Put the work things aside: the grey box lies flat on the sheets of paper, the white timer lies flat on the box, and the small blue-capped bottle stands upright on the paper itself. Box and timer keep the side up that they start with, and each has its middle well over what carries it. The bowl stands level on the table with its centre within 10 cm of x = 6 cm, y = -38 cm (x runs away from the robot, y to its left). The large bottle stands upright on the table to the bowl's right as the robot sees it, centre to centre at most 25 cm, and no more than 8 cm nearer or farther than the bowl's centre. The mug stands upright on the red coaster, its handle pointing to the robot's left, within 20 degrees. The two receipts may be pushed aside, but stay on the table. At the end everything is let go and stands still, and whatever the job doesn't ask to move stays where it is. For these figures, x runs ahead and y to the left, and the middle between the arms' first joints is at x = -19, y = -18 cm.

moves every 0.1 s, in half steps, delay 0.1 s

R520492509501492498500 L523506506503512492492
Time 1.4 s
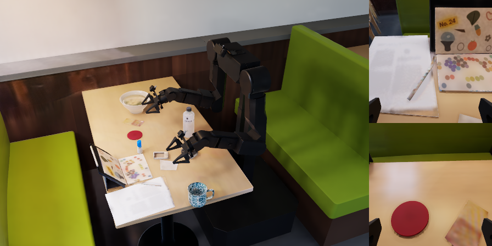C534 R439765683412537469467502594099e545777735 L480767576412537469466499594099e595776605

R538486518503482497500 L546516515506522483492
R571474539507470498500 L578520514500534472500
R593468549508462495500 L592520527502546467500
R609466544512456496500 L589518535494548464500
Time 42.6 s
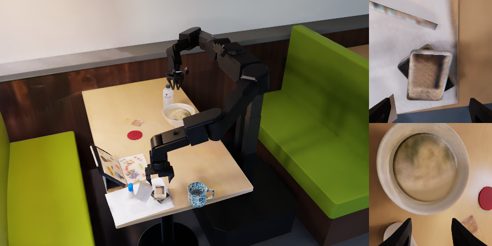C534 R485751712503585447430464438039e515692801 L470780543501600502598499518079e528691549

L493488495
L494488493
L497494497
L499498497
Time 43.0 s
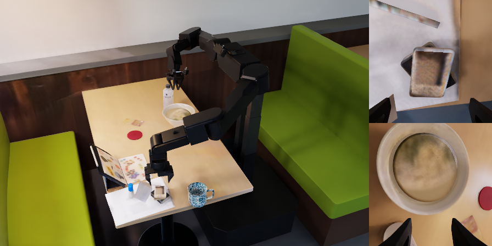C534 R485751712503585447430464438039e514694800 L469779543500600501598500517079e529690548

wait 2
R478504484499498496500 L506486519500506500500
R459508466499496491500 L513472541500514500500
R418506415487496489500 L519462577503526503500
R413516411492492480500 L524462596503534503500
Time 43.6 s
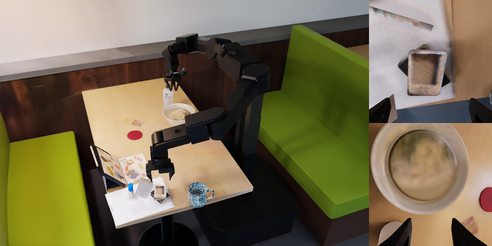C534 R481752709508586449431469435039e508703795 L471776546501600499599500513079e531689547

R403518392492492480500 L532476616504540501500
R411520389494494476500e378532385 L536488624504542499500e503482499
R424520381494492475500e385514377 L539498627504544499500e492486505
R428522382498492476500 L543504622501544498500
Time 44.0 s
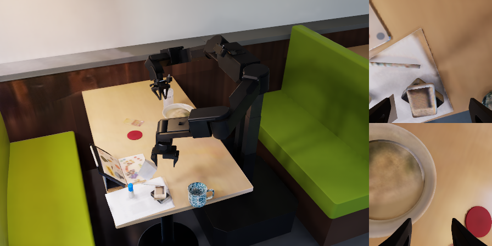C534 R465756689525581447431476431039e486715775 L476771566499600499599501488079e534686545

R444522373499492474500 L543514627503542497500
R452522363497494473500 L544520631503544497500
R464520365500492477500 L546528623504542495521
R475512365500494477500 L551536617505538493521
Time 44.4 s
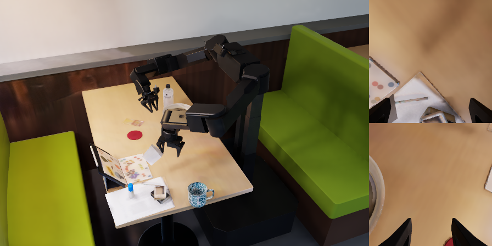C534 R455761661545572448433489427039e468717745 L483772590498600499591502459088e528687549

R489516366501494479500 L548542607502536494512
R501516368499494478500 L545542604501536496500
R504512397502496484500 L539540587501530496500
R505504421502498490500e486456405 L536534571502524494500
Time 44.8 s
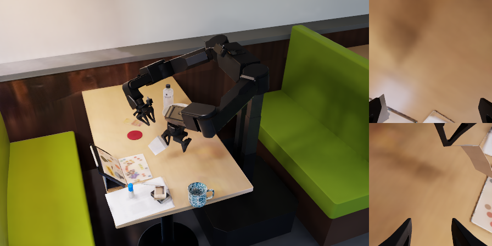C534 R455765637558565451436499423039e461713720 L489779609499600500580501440099e521692555

R499498461e490462452 L523520536501512498500
R491502497506498502500 L515512516501506498500
R494498498 L511508506
R497496497 L509508503
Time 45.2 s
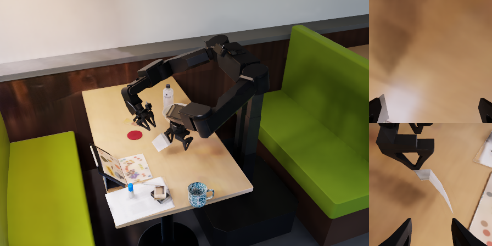C534 R456766633560563451436501423039e460709712 L490781613498600500577501437099e518694558

R498492493 L509508503
R498490493 L510508502
R498490495 L509506503
R499496496 L506504502
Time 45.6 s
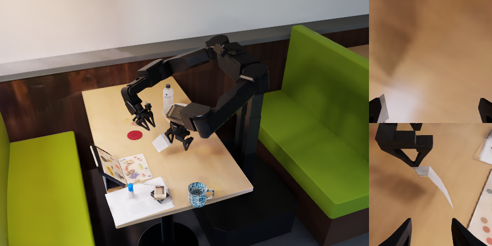C534 R455765632559564451436500423039e460709712 L491781613500600500577500437099e518695558

L503500503
R503502497
hold
hold
hold
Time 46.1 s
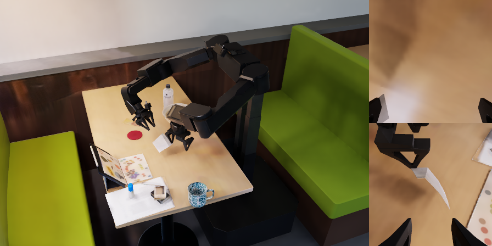C534 R455765632559564451436500423039e459708711 L491781613500600500577500436099e518695558

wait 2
R501506496495494507493
R505510491491486512493
R514510490490476516500
R516504485487472519500e494462483
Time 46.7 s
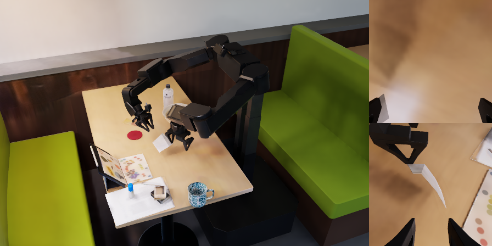C534 R454768631558564451441491420032e459707710 L491781613500600500577500436099e518695558

R520502482485472518500e495468483
R519506488487472517500
R522512487486474516500
R523512485484474513500
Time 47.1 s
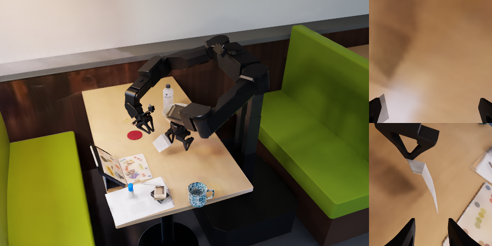C534 R455770628558567453457475413032e459703707 L491781613500600500577500436099e518695558

R523510483481474510500
R523514485483474511500
R530520483488480509500
R537526481492486504500
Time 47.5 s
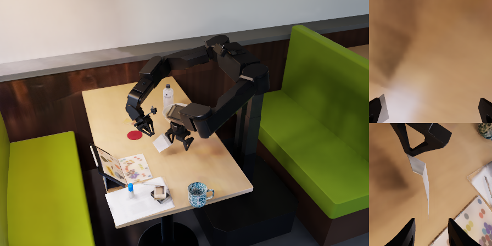C534 R456772624558566453473461412032e459703705 L491781613500600500577500436099e518695558

R541526481496490501500
R545536487499494497500
R545536487499496496500
R543532486499496496500
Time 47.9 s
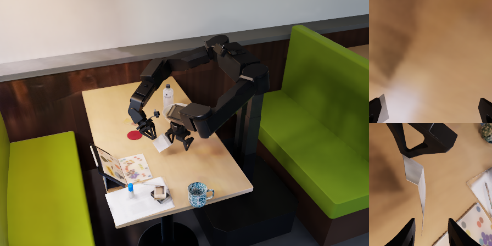C534 R460776621558567453476459412032e460706703 L491781613500600500577500436099e518695558

R536520490499496496468
R525512496499496496468
R516508502499498496483
R516506502499498496493
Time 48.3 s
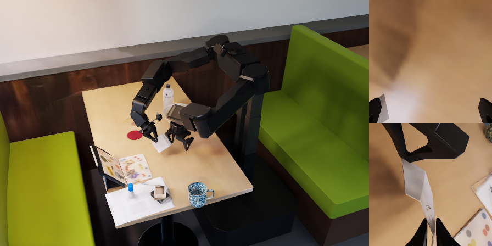C534 R462778620559567454477459412008e460708702 L491781613500600500577500436099e518695558

R515508501501498498493
R516508502501498498493
R510500508
R502490511
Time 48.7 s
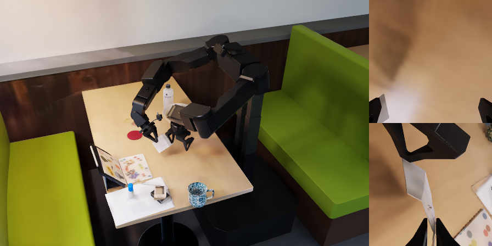C534 R463778620559566454477459412008e460708702 L492782614501600500577500436099e518695558

R491484514
R482478515 L496498499
R473472520 L496498499
R465464521
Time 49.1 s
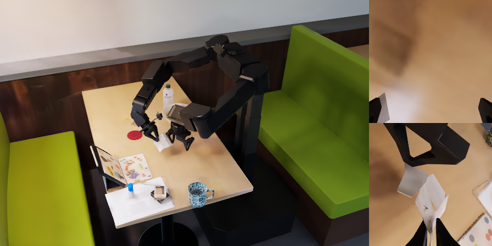C534 R464777621563564455476460411008e460707703 L492782614500600500577500436099e518695558

R453456523500502506493
R452456525500502506493
R461468520500502506493
R463476514500504506493 L503504497
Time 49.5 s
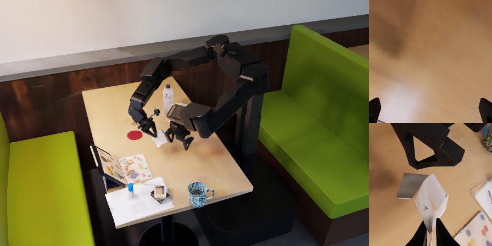C534 R461773625563563456477460411008e459705705 L490781614498600500577501436100e518695558

R469480510500504506493 L506506496
R469482508499504508493 L506506496
R469482508499504508493 L505506498
R469482508500504506493 L504504499
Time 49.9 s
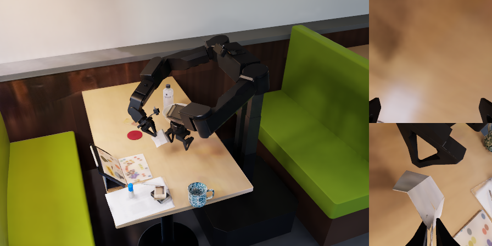C534 R460772625563564455477460411008e459704705 L491781614499600500577500436100e518695558

R479486505
R483492505
R485494505
R485494505
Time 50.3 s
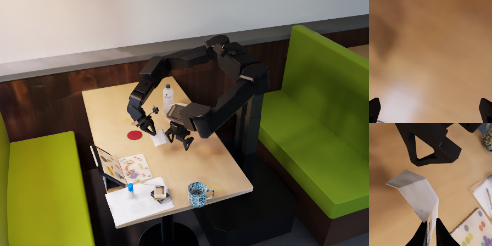C534 R459771625563564455478460411008e459703706 L491781614499600500577501436100e518695558

R483494505
R483494505
R483494505
R483494505
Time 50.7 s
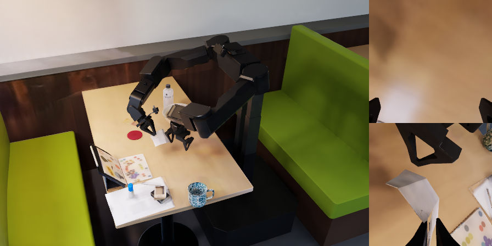C534 R459771625563564456478460411008e459703706 L491781614499600500577501436100e518695557

R483494505
R483494505
R485494505
R483494505
R483494505
R483494505
R483494505
R483494505
R483494505
R483494505 L512502491
R483494505 L521502484
R483494505 L532502478
R483494505 L540502478
R483494505 L546504479
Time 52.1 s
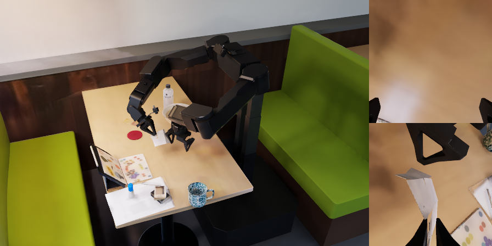C534 R460771625563564456478460411008e459703705 L492781611497600500578503437101e521694555

R482494504 L549508477500502494500
R477496504501506504493 L554510475500502494500
R472496507501506504493 L557512472499504491500
R468496512501508504493 L554514481500504489500
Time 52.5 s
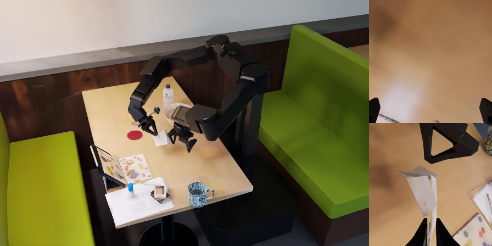C534 R462770624565563457480459411008e459703705 L494779608494600501578505437101e525694552

R463498514502510505493 L547516487500504489500
R460500517502510505493 L544518491498504489500
R460500517502510505493 L543518488498502489500
R458500516502512505493 L544518491498502487500
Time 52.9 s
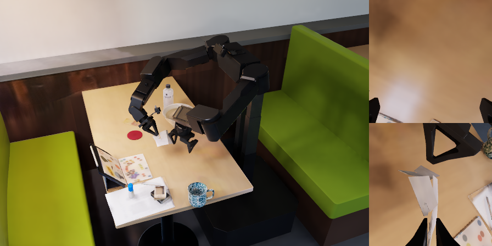C534 R463770624565563457481459411008e459703705 L495779607493600501577506437101e526694551

R458500516502512505493 L544518491500502487500
R460500517502510505493 L544518491500502487500
R460500517502510505493 L543518488498502489500
R458500516502512505493 L542520490498504489500
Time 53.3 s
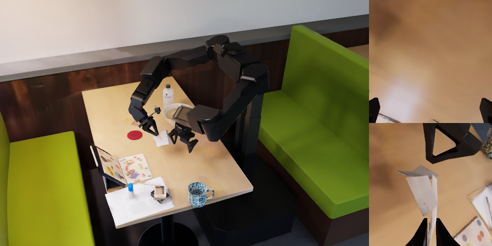C534 R463770624565563457481459411008e459703705 L495779607493600501578506437101e526694550

R458500516502512505493 L543520492498504487500
R460500517502510505493 L542520490498502487500
R460500517502510505493 L544520491498502487500
R460500517502510505493 L544520491498502487500
R458500516502512505493 L544520491498502487500
R458500516502512505493 L544520491498502487500
R460500517502510505493 L543520492498502487500
R460500517502510505493 L543518492498502487500
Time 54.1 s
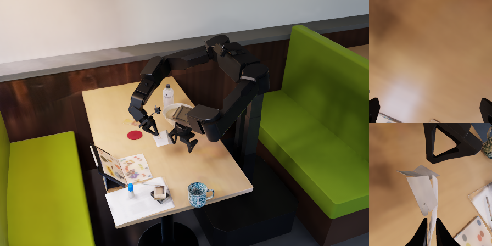C534 R463770624565563457481459411008e459703705 L495779607493600501578506437101e526694550

R460500517502510505493 L543520492498504487500
R462504518502514501493 L539514493505502493500
R463508519503516497493 L534508493511500500500
R466514522501518492493 L531500496518496504500
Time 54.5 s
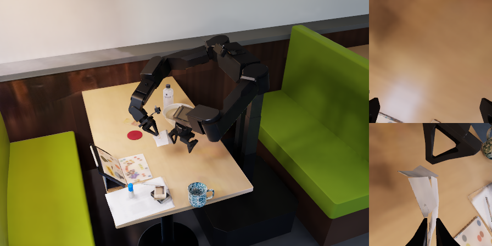C534 R463769623565562457480459411008e459703705 L495779607491599505578510438101e529694548

R468524524500520487493 L523494500521496508500
R473534528502520484493 L516488502523496513500
R478538526502520482493 L512482502525496518500
R484538522501520481493 L508476503527496520500
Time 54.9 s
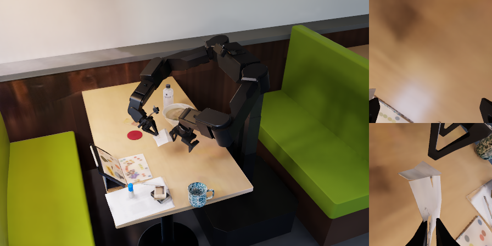C534 R462771625568555451470460413008e459706707 L495776608480596520577529443101e539696542

R494540521499520478493 L498470506526494522500
R519540511496514475493 L479458511526494529500
R528540504494510475493 L477458511525494530500
R522536504494510476493 L486466508522496527500
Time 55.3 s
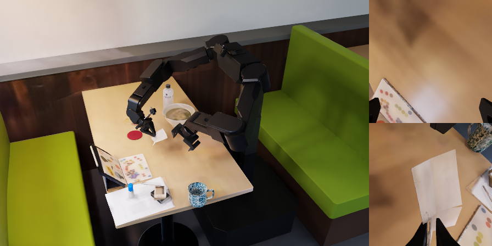C534 R460775627568546443457462418008e460711710 L493771609463586536573550454100e551698537

R517534506496512482493 L489468507519496524500
R517530506495510483493 L487468506516496521500
R516528508495508483493 L486470503512498519500
R515524506498506487493 L499470497508500514500
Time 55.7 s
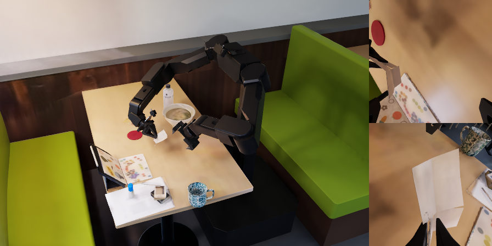C534 R462778628569537438449463422008e461716711 L491768610452576544566565462100e559699534

R512522502501502492493 L512468490504500508500e538494490
R510516502 L516462485
R509516499 L518460485
R511514498 L518458485
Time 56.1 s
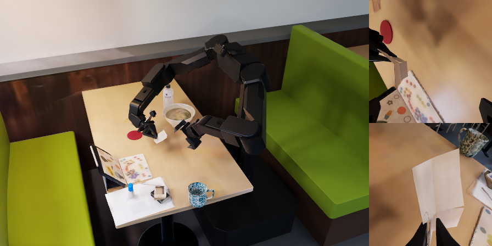C534 R462778628569536437448464423008e462717711 L496764607451574545566566463100e565698533

R511514498 L516456485
R513514500 L503462491500500506500
R511510500 L494472498
R505504498 L490478503
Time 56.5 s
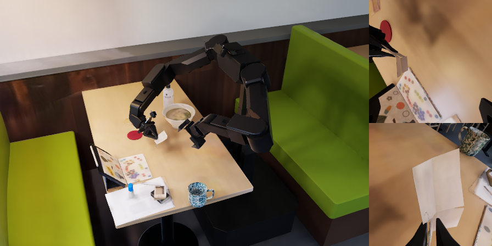C534 R463780629569535437447466423008e462718711 L499762605451575545566565463100e570695532

R501500496 L490478503500500506500
R501498496 L490480503500500506500
R503498497 L490478505502502505500
L493484502
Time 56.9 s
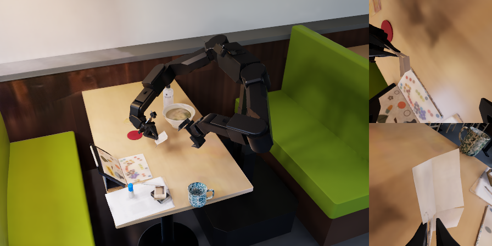C534 R463780629569535437447465423008e462718711 L499760605450574545565566463100e570695532

L496492501
hold
hold
hold
R508512496505500510493 L484500486499488497460
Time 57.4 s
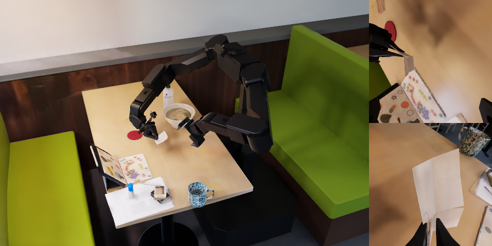C534 R463780629569535437447465423008e462718711 L498759605450574545565567463100e570695532

R511524493508498520493 L469502469498476495460
R522524493507494522493 L444506443497460490460
R521528495508496524493 L427510426497446486478
R523528496506496524493 L423512414496442488494
